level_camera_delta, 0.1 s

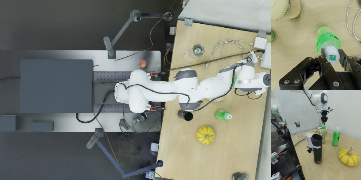R 766 1807 81, -2 100 2, 32 -1 95, 32. Camera 2013, 3 100 1, 100 -3 0

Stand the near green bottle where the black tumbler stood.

R507492495496502497468
